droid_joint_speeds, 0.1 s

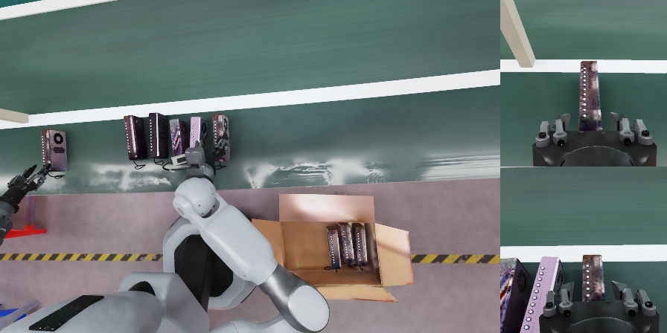R joints -38 35 -9 115 97 -38 54, 528 -248 94, 64 1 -77, 1 -100 0, 58. L joints 102 -16 -46 -119 -88 27 -31, 449 410 96, 68 3 -74, 4 -100 0, 59. Camera 403 -503 954, 1 17 -99, -4 -98 -17

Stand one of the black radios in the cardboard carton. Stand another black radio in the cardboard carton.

[0.27, -0.14, -0.46, -0.08, 0.06, 0.32, -0.13, 0.35, -0.10, 0.05, 0.21, 0.06, 0.03, -0.11, 0.02, 0.35]
